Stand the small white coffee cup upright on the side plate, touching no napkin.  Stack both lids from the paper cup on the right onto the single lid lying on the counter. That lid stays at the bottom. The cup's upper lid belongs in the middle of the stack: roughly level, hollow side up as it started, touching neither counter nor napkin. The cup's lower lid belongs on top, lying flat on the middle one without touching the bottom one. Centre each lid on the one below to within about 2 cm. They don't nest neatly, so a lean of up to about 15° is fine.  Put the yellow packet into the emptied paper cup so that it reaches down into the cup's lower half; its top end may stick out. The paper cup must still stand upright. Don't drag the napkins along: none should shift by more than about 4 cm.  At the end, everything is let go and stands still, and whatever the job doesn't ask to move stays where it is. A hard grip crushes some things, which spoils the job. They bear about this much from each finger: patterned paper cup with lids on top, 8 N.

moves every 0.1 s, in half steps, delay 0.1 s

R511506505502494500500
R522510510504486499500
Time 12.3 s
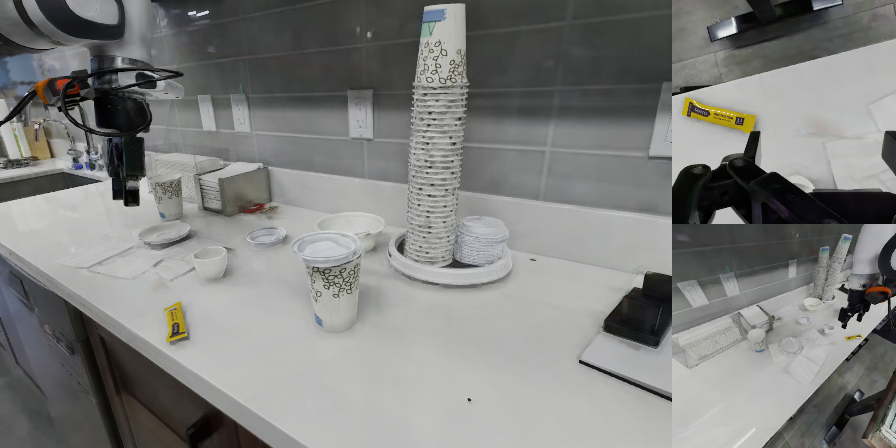C520 R410546403490597479436509576088e366437317

R554526524511468499500
R584538536517452498500
R614554547523434498500
R632564556525424498500
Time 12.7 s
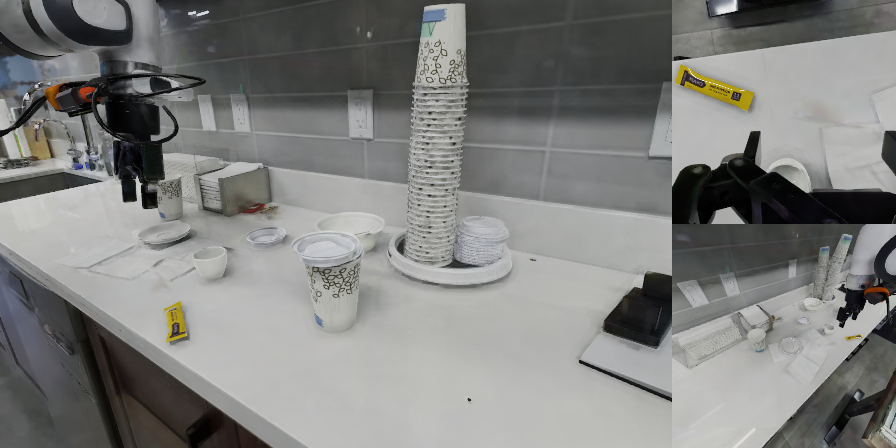C520 R419550407494599486422504562088e370438320

R630564556524422496500
R624560556522426495500
R597544547517442496500
R576530542513456497500
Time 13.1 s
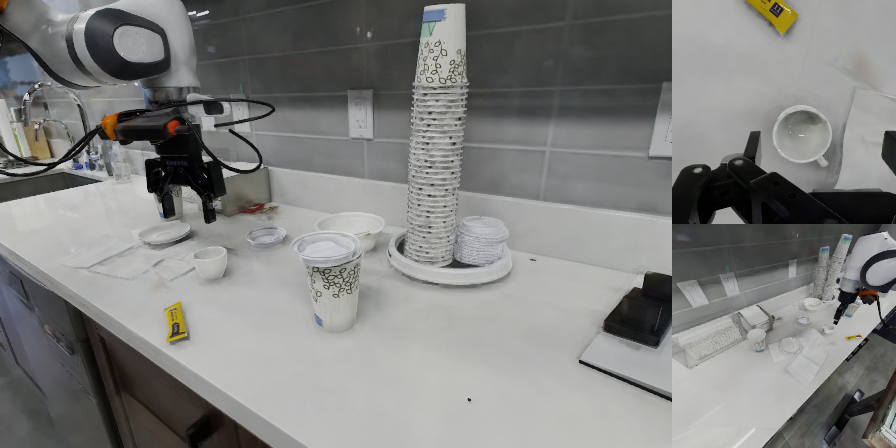C520 R434558413498600495406500535088e376439326

R546514532509472498500
R527502525506484500500
R514496520504492499500
R511494515504494499500
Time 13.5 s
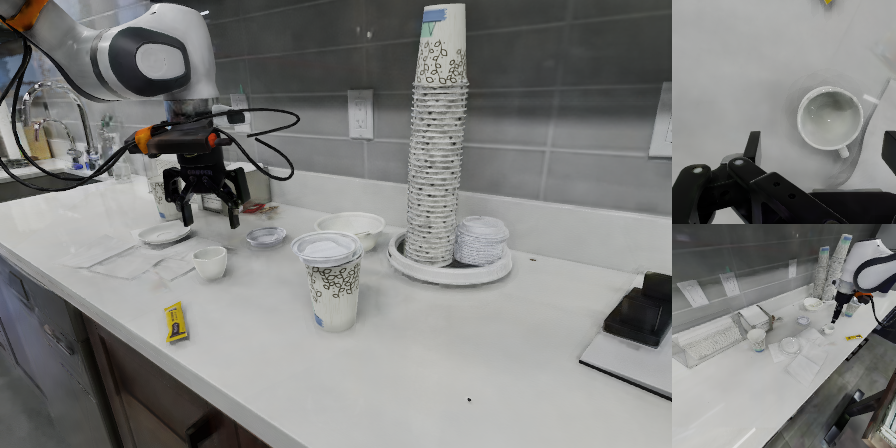C520 R441562416499600498402500521088e380441330

R509494515
R509496513
R508496510
R504498507
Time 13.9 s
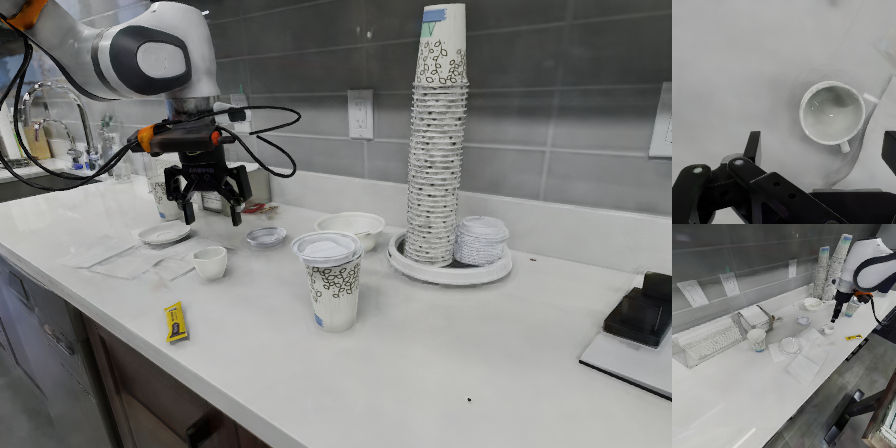C520 R441561417500600499402500519088e380441330

R503500505
hold
hold
hold
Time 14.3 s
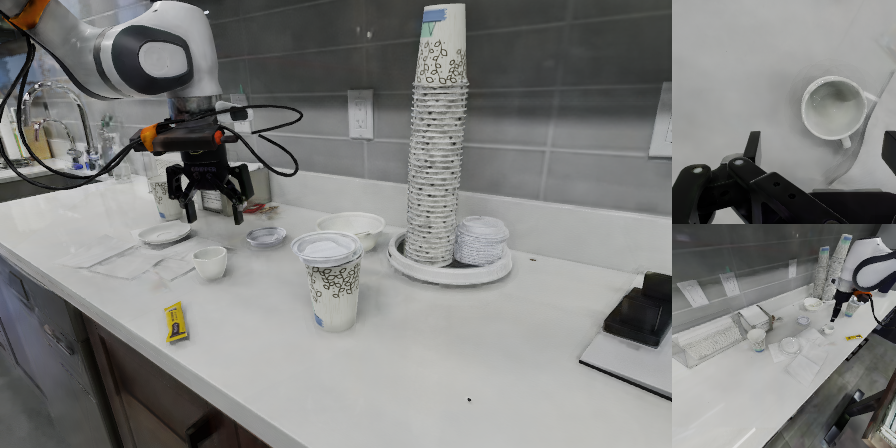C520 R442561417500600500402500519088e380441330

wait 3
R492512500
R484524498
R472548497
R460568494
R463580493
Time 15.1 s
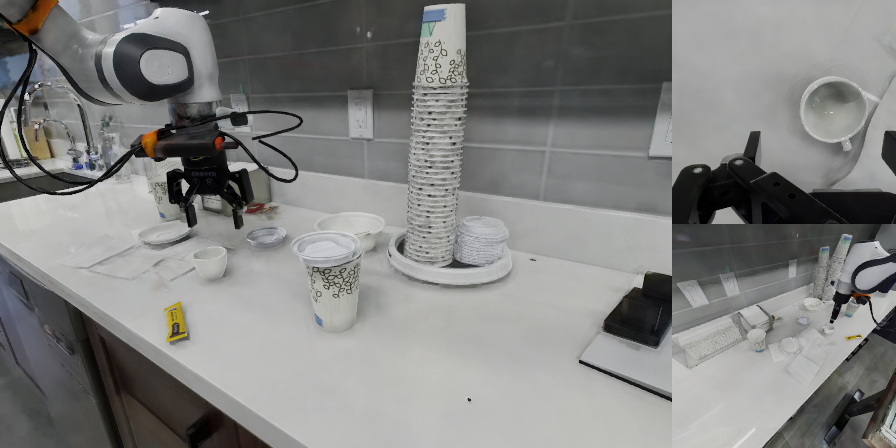C520 R441564418500600500402500518088e381442332

R468582494
R481570495
R486556497
R490534498498506500500
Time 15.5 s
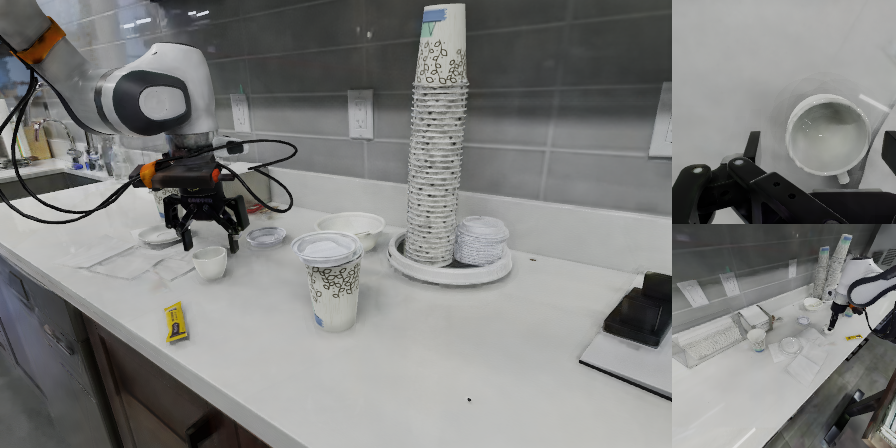C520 R438576417499600500401499517088e384443335

R490516498499506498500
R490504498499506498460
R492498498499506498460
R492498498499504498460
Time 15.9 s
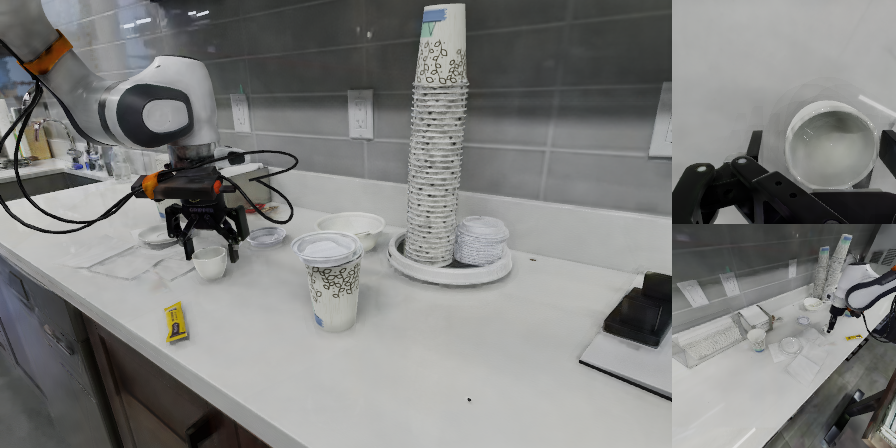C520 R438579417498600500402498517074e385444337

R492498498499504498460
R493498496499504498460
R495498495499502498460
R498498493499500498460
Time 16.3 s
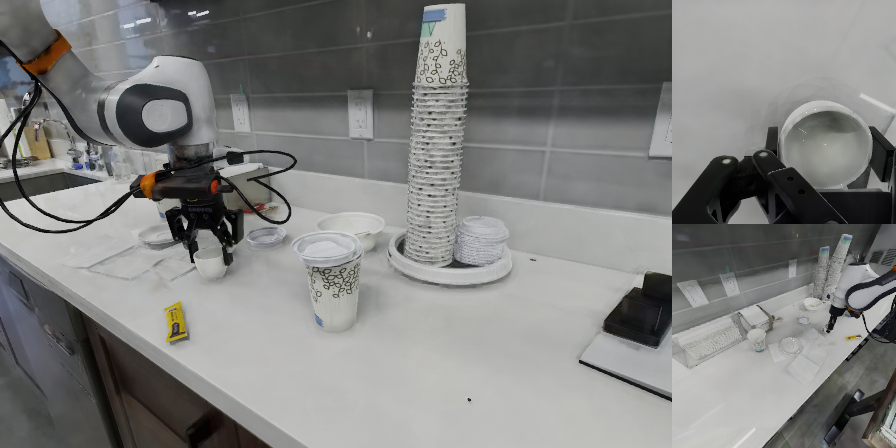C520 R437579418499600500402499519064e385444337

R498498493
R498498493
R498498493
R499498496
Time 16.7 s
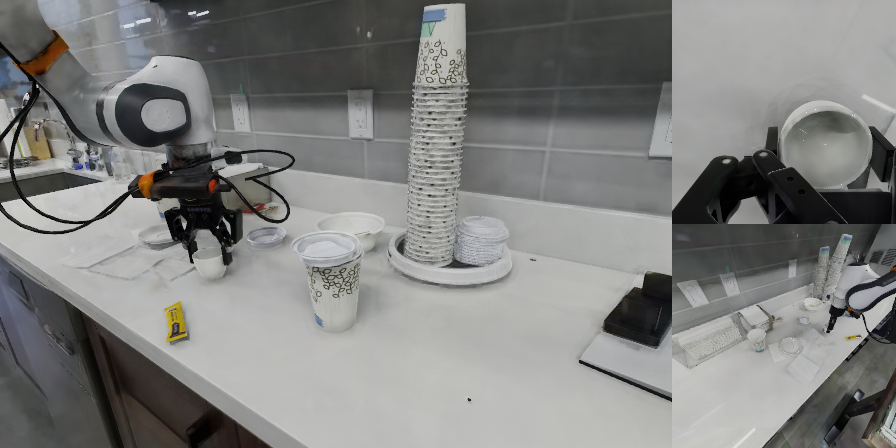C520 R437579417499600499402500519064e385444337

R500484498
R500470500
R490438514502496500490
R479412526500492500490
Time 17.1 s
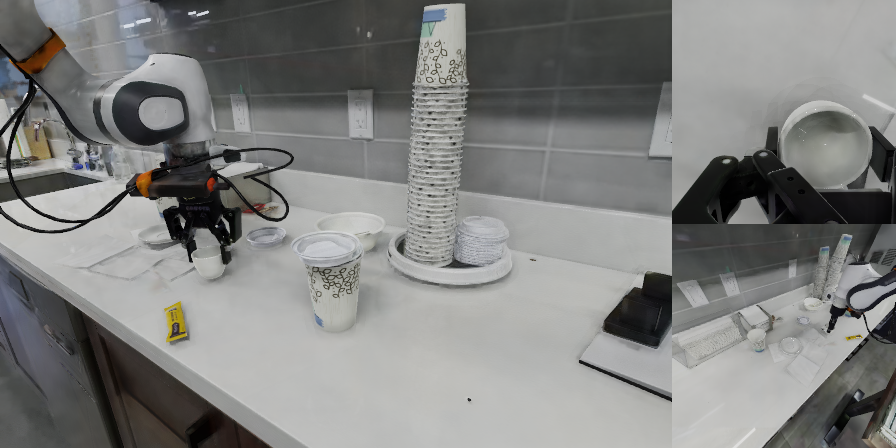C520 R437577417500600500402500519064e384443336

R446420561498488501490
R419438593497486503490
R400466619497488503490
R393488632497488505490
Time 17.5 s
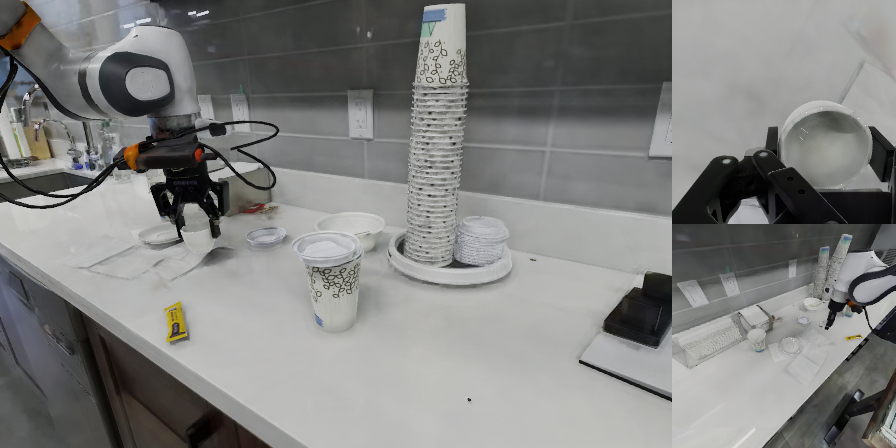C520 R429567426501600502401501514064e380442334

R397502637495488505490
R405510641493490504490
R408516644493490504490
R409520646493490504490
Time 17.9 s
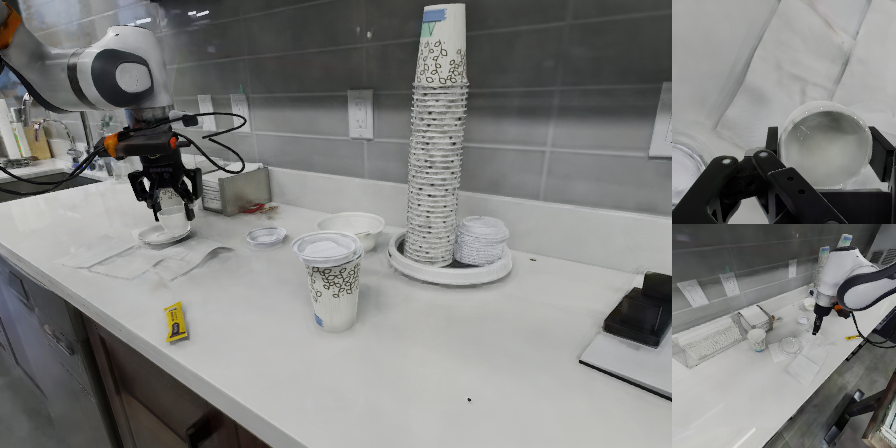C520 R411565444501600502400501507064e379444341

R418530636493490504490
R425540627493492502490
R448542600493494502490
R466538576493496502490
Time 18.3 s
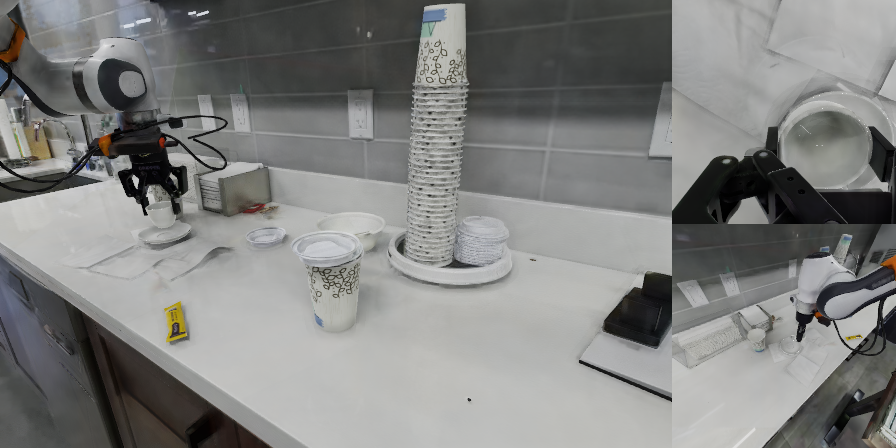C520 R396568461501600502400501502064e380450352

R488526548493498502490
R502514532493500502490
R508506518495500503490
R507502514
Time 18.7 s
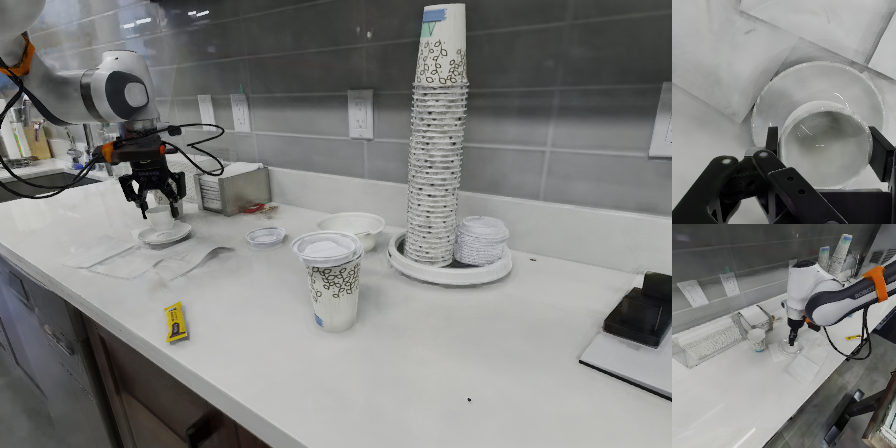C520 R393572468500600502400500500064e381455359

R506502510
R506502510493500502490
R506502510
R504504509
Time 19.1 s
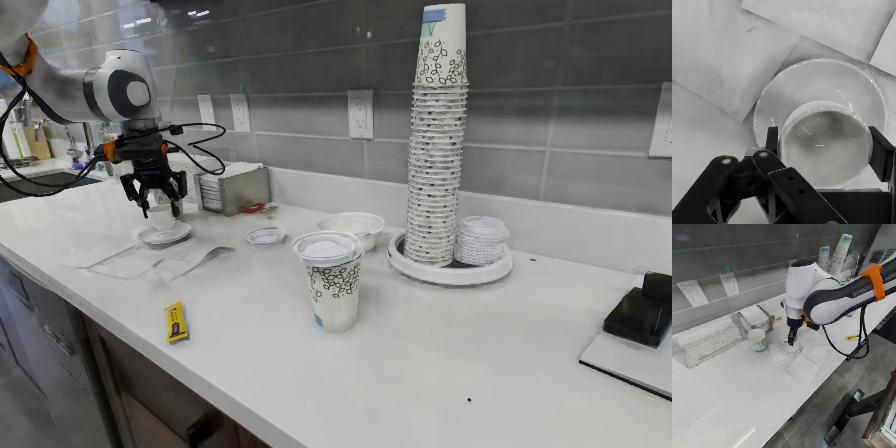C520 R393572468500600500400500501064e381455360

R500504506
hold
hold
R499498498
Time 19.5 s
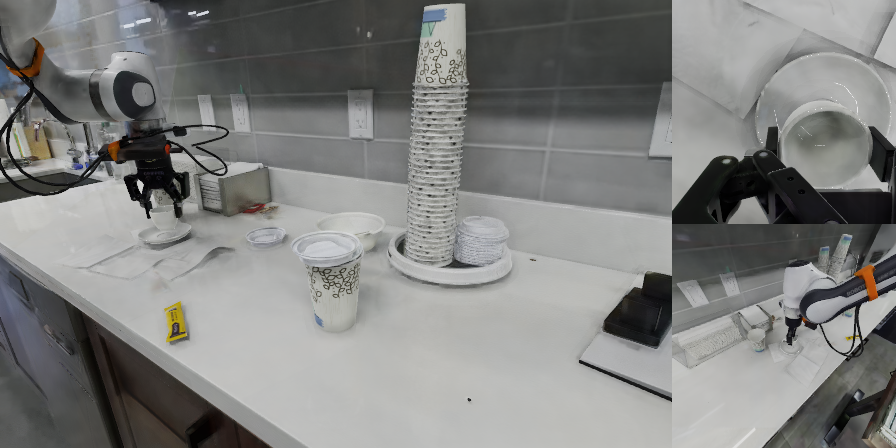C520 R394572469499600499400500501064e382457362

R499496498
R497496497
R497496497
R497496495
R497496495
R499496496
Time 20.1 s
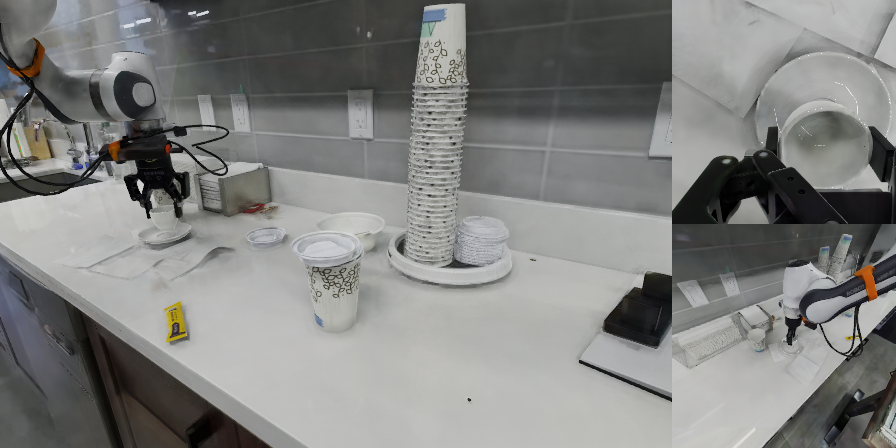C520 R394572470499600499400499500064e382457362

R499496496
R499496496
R499498496
R499498496
R499500496
R497502495
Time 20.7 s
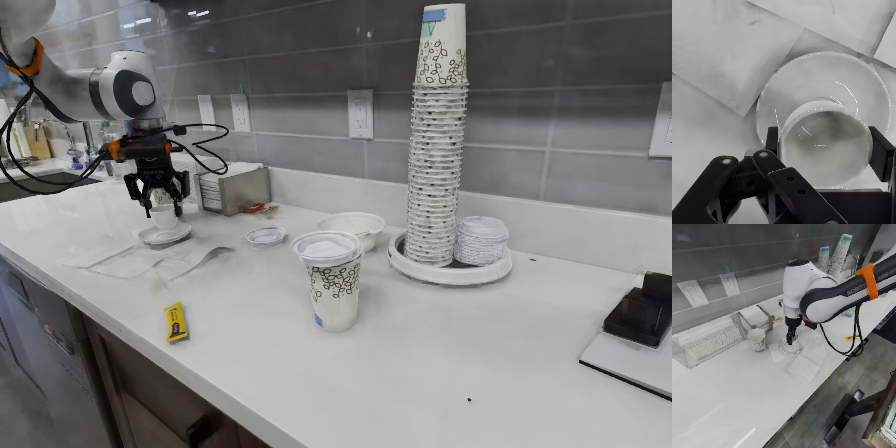C520 R394572469500600499400500500064e382457361

R499502496
hold
hold
hold
hold
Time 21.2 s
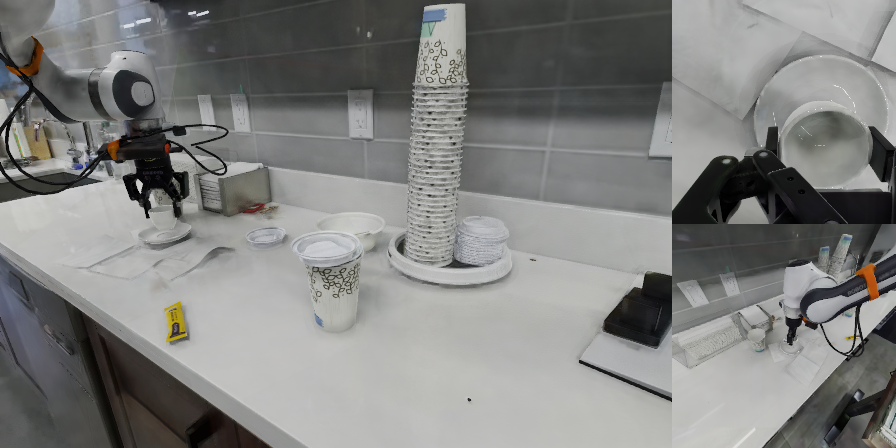C520 R393572469499600499400499500064e382457361

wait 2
R497504503
R492508506
R488512507
R487512509
R489516510
R493522511
R495522511
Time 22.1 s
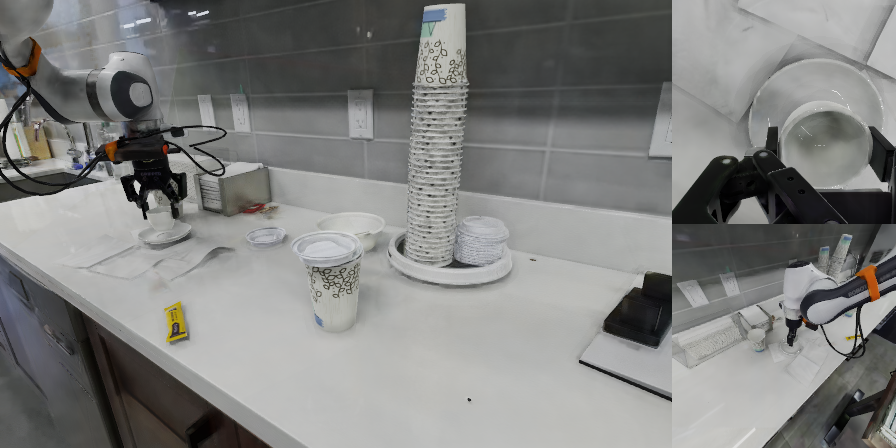C520 R392573468499600498400499499064e381457361

R497522514
R498522518
R498522518
R498524518
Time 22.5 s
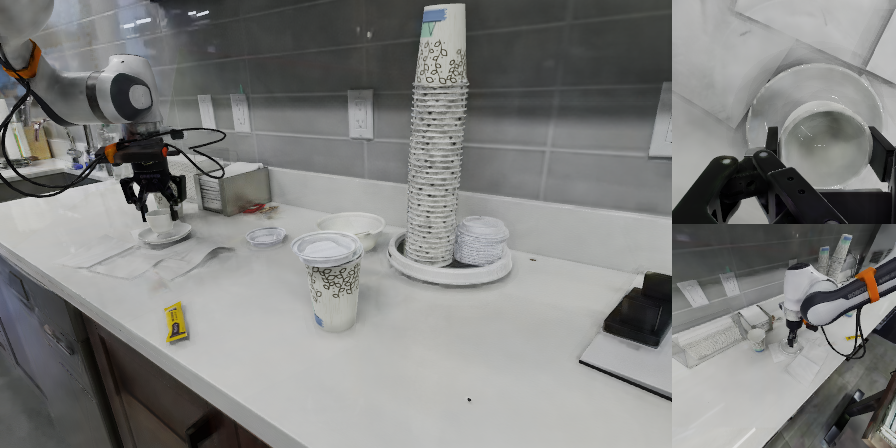C520 R392574467499600497400499499064e381457361

R499522518
R499518518
R499516518
R499514518
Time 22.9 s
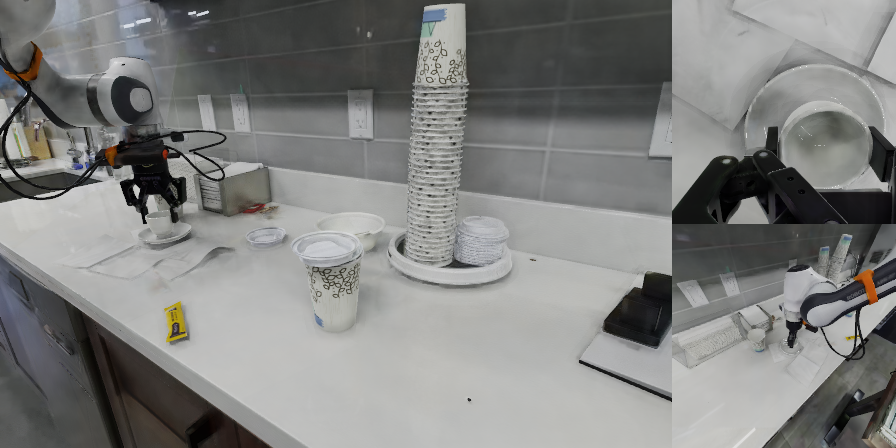C520 R392575467499600497400499499064e381457362

R499514518
R500512516
R501510513
R502504509
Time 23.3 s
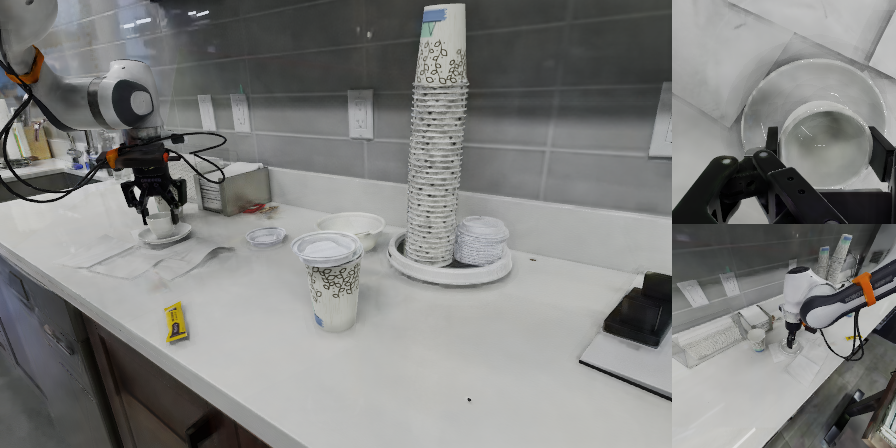C520 R391577469498600499400498499064e382458362

R504500507
R505498505
R505498503
R504498501
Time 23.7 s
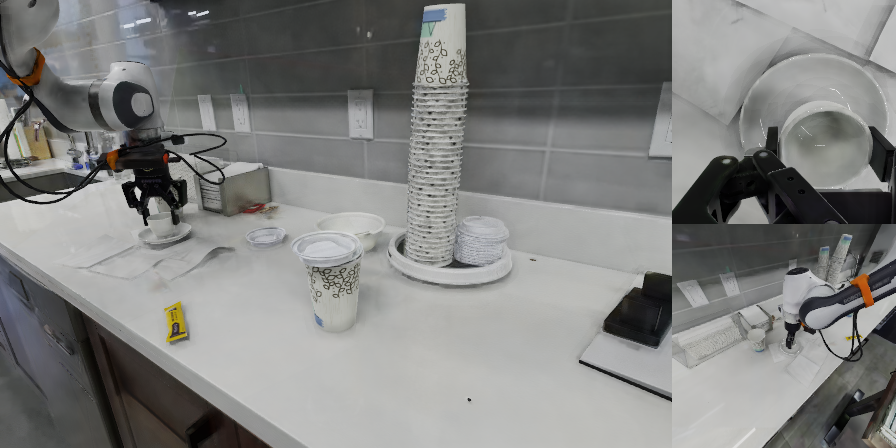C520 R391577470499600499400499500064e382458363

hold
hold
hold
hold
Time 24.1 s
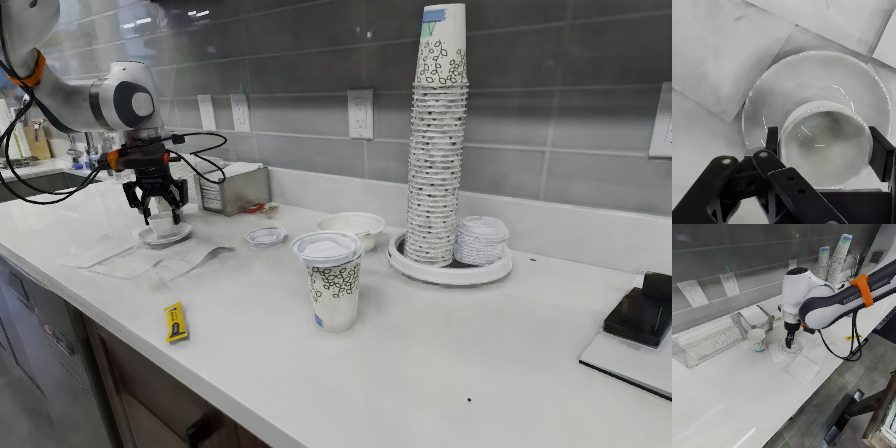C520 R392577470499600500400499500064e382459363

R500500498500500500524
R500500498500500500524
R500500498500500500524
R500500498500500500517
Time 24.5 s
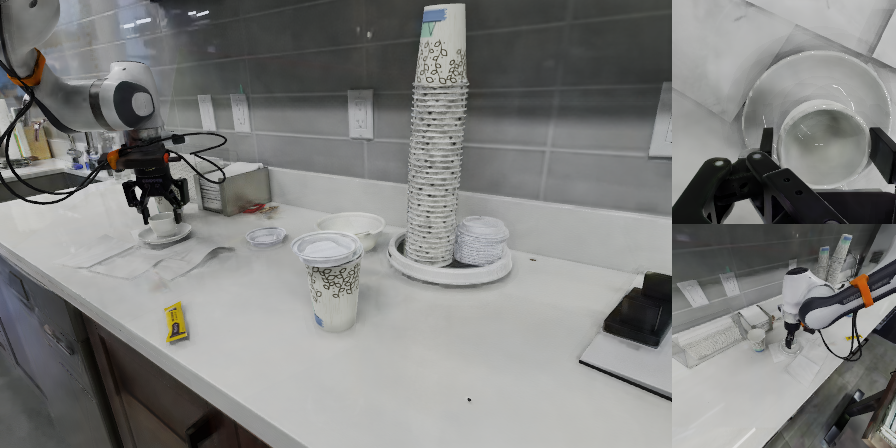C520 R392577470499600500400499500075e382459363

R500500498500500500507
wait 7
R499484498
R499468498
R504426491
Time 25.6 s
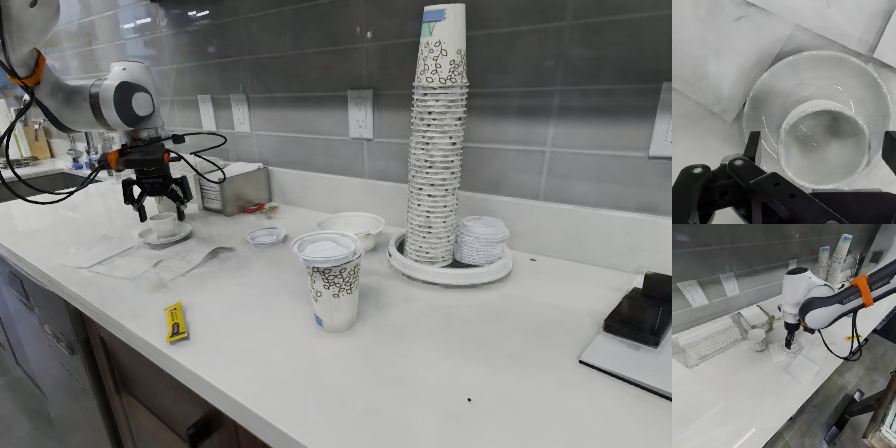C520 R392576470499600500400499500088e382458363

R510386484
R544382447498506501494
R576394412497514503494
R601424379499518506490
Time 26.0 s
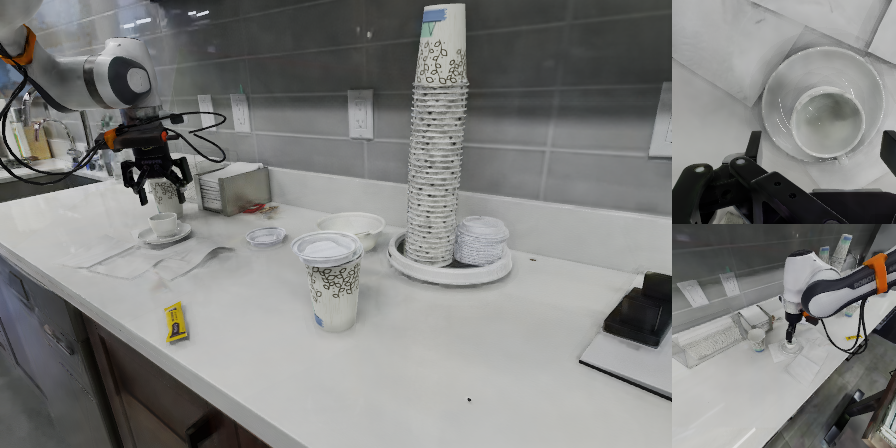C520 R396564469502600501400502503084e381454358

R614448358499518506495
R613462347499518506491
R608466348499516506495
R601464352500516506491
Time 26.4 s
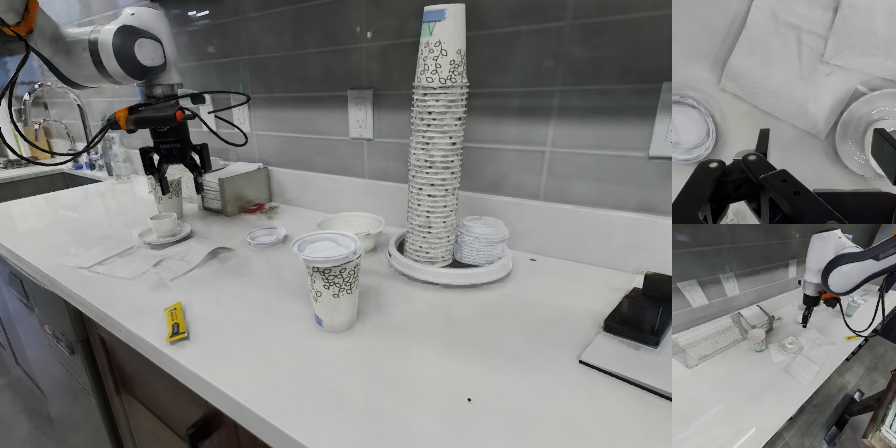C520 R416555452502600499401502515073e381447345

R600464356502516507495
R600464358502516507491
R599464360502516507495
R599464362502516507491
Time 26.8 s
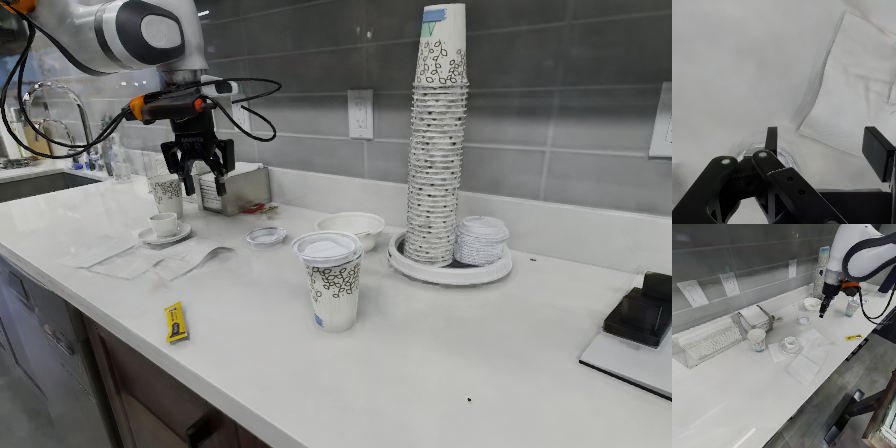C520 R436550432502600499404502526063e380442334

R598464364502516507495
R597464368502516507489
R597464370502516507494
R596466374502516507490
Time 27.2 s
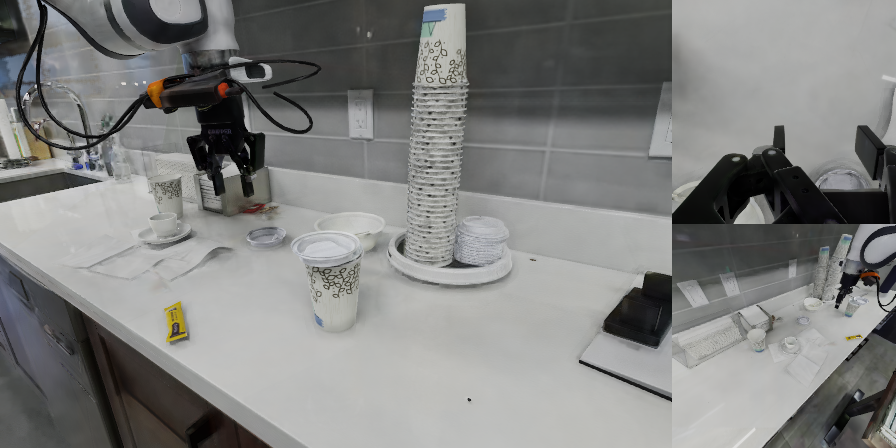C520 R455545412503600499407503538052e379440326

R597468376502516507495
R599470378502516507491
R604472382504514507495
R610476383504514507491
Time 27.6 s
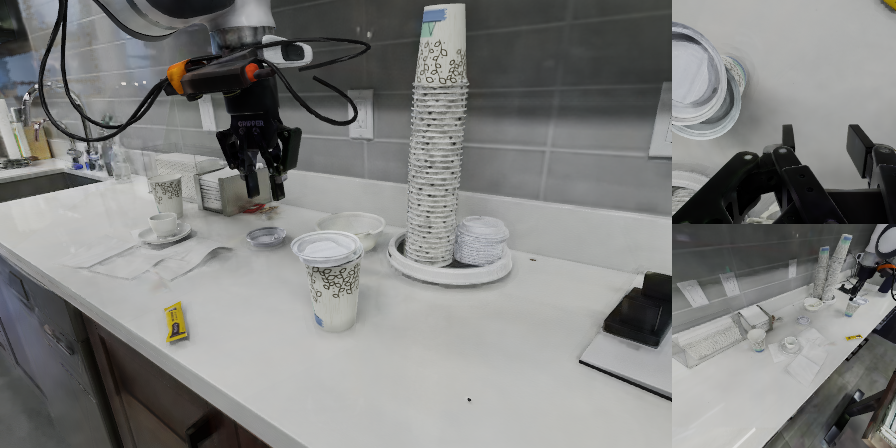C520 R473540392503600498413503548041e380439322

R613482386504516507495
R611492396504514509491
R608502408504512509495
R584508437502508509495
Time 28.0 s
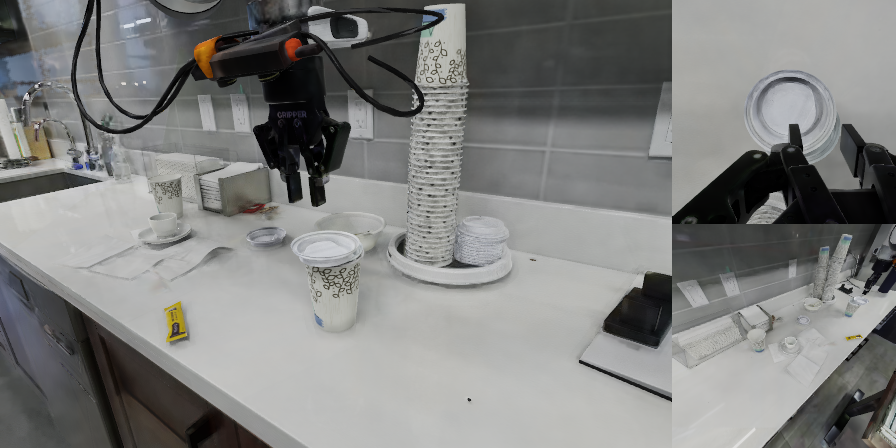C520 R490537371503600499418503558032e384440320

R564510460502504507500
R536508488502500507500
R515504506504496507500
R505500512504496507500
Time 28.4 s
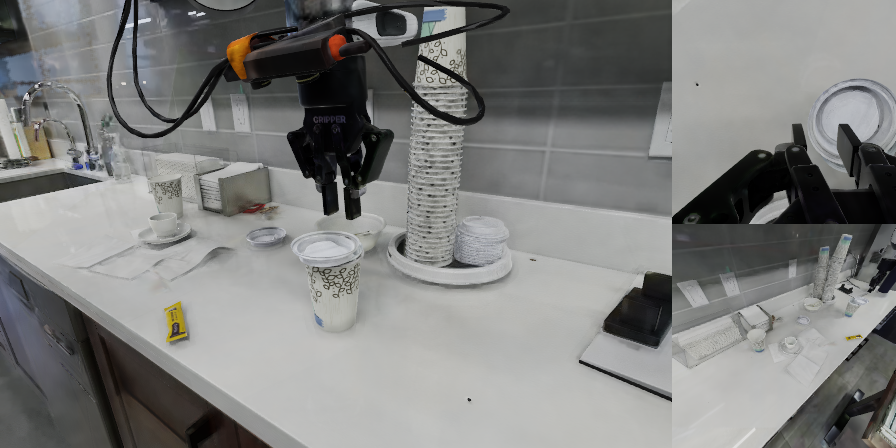C520 R500538363502600498422503562029e389442322

R501498513504494507500
R499498510504494507500
R499500510505494505500
R500502508505496505500
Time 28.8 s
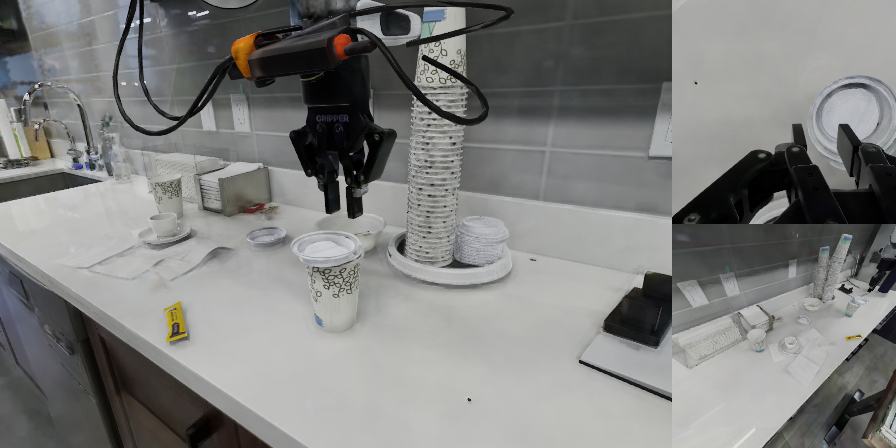C520 R500538364501600498421502562029e390442322

R501502504
hold
hold
hold
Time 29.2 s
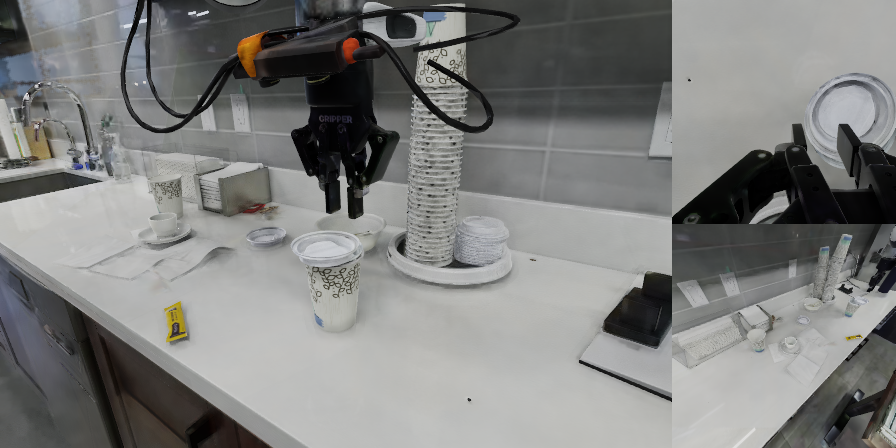C520 R500538364499600500420499560029e391442323

hold
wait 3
R500512500
R504526501
R506546501
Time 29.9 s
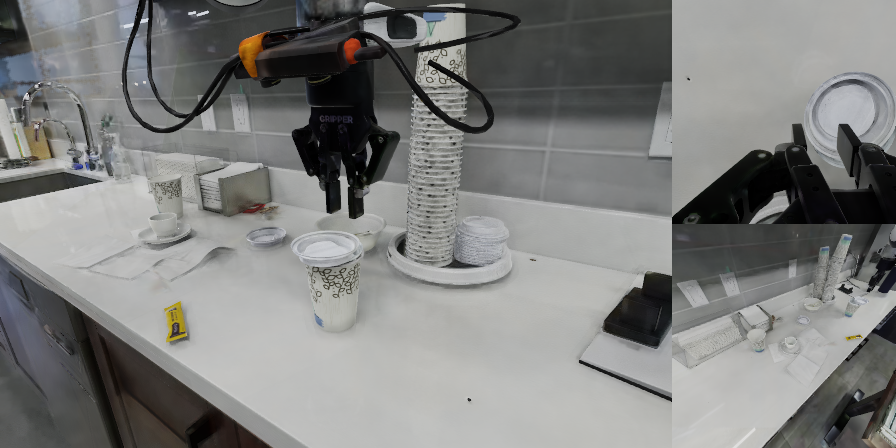C520 R500538364499600500420499560029e392443323

R509564504
R511570505
R511570505
R508560502
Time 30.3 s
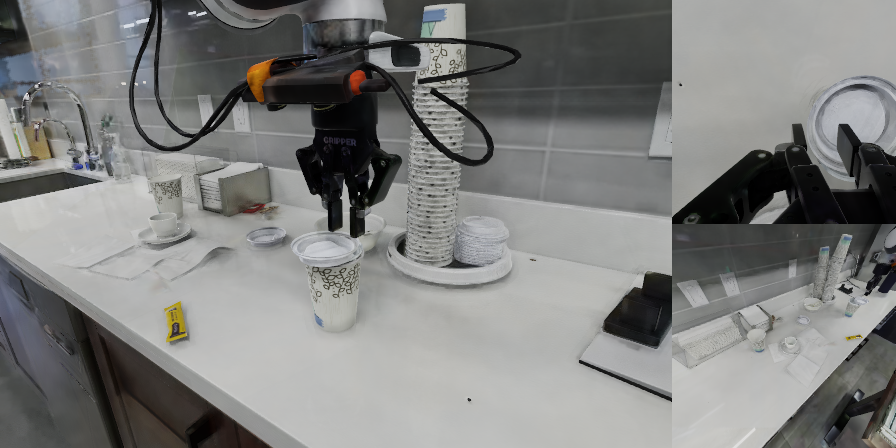C520 R501545365497600499421498561029e395444325

R506550501501498494500
R504532501501498494500
R503518503503498495500
R503510503503500495500
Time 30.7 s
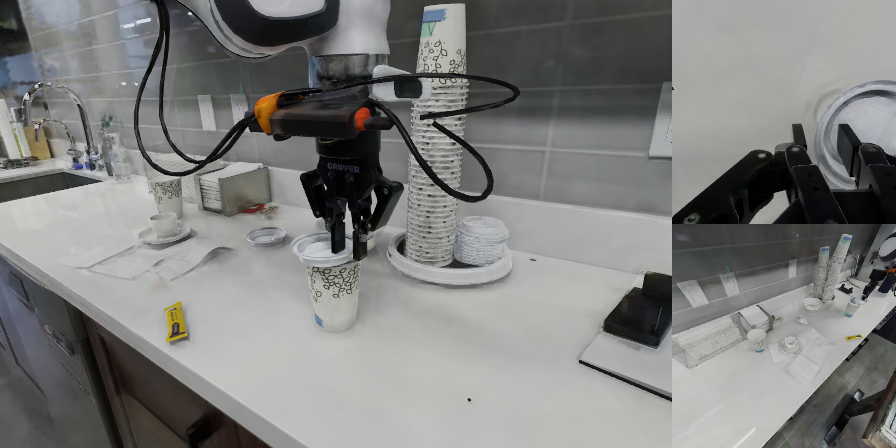C520 R501552365497600499420498561029e397445326

R504506501504500493500
R504506501502500492500
R502506500501500494500
R498506500
